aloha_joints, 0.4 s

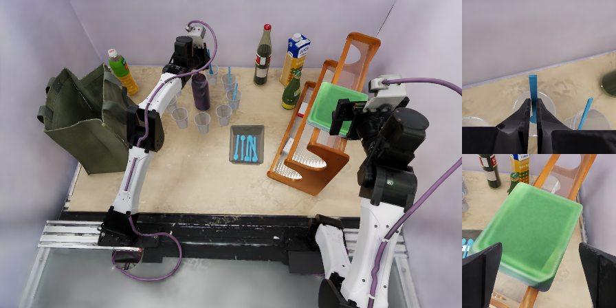R joints -15 43 68 -38 -13 -8, 254 -336 369, 97 -3 -24, 0 -100 9, 90. L joints -15 157 148 -10 8 -10, 698 81 129, 86 -38 -34, -33 -92 20, 6. Camera -144 -34 890, 46 1 -89, 2 -100 0
[-0.262, 2.742, 2.581, -0.170, 0.140, -0.171, 0.07, -0.254, 0.750, 1.188, -0.667, -0.220, -0.143, 1.00]

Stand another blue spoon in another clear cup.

[-0.255, 2.792, 2.612, -0.127, 0.123, -0.179, 0.23, -0.254, 0.750, 1.188, -0.667, -0.220, -0.143, 1.00]
